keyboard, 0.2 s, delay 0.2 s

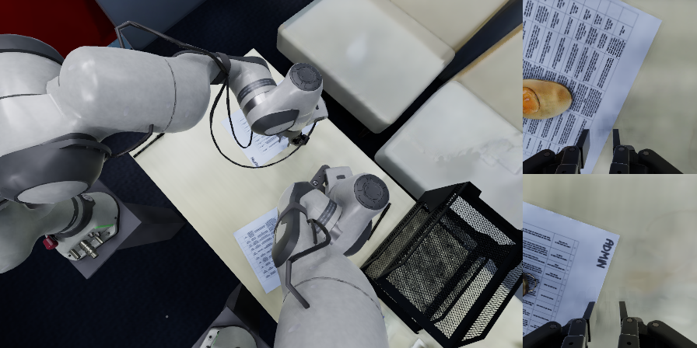R 201 809 43, -1 100 -2, 62 2 78, 28. L 81 810 268, -1 100 -6, 87 -2 -50, 29. Camera 852, 0 98 19, 100 0 0

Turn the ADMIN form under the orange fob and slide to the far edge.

R> d4 s26 e7 x1 L> d12 w6 i2 e7 x1
